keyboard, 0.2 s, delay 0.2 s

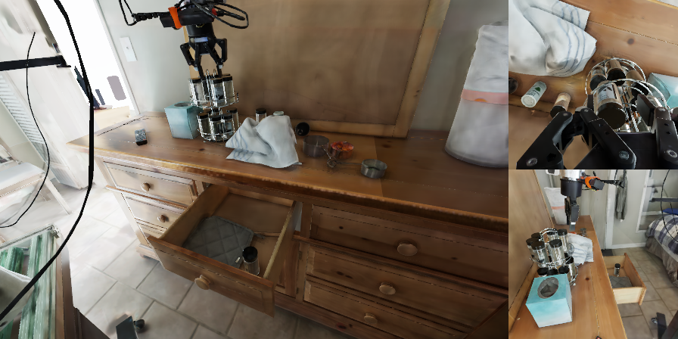R -147 90 729, 4 99 14, -99 2 15, 57. Camera 342, -4 53 85, 100 7 0

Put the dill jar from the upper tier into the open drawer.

> d1 f3 w10 k1
